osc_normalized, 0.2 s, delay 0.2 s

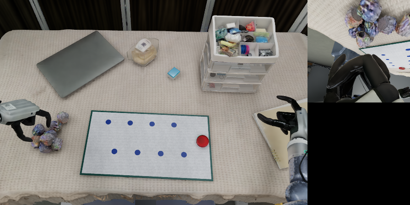R 382 -363 182, 74 67 -3, 67 -74 -12, 97, tips -22 72 134, -29 157 134, -30 80 81, -46 82 72, -61 84 62. L 329 353 96, -49 -49 -72, 79 -60 -13, 59, tips 25 90 121, 42 140 132, 35 83 74, 52 79 71, 66 78 58. Camera 9 -4 871, 49 -1 -87, 0 -100 1

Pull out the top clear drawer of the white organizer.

[0.099, 0.066, 0.004, 0.417, 0.009, -0.185, -1.00, 0.000, 0.000, 0.000, 0.000, 0.000, 0.000, 0.000, 0.000, 0.000, 0.000, 0.000, 0.000, 0.000, 0.000, 0.000, 0.003, 0.011, 0.002, 0.002, -0.007, 0.004, -0.15, 0.000, 0.000, 0.000, 0.000, 0.000, 0.000, 0.000, 0.000, 0.000, 0.000, 0.000, 0.000, 0.000, 0.000, 0.000]
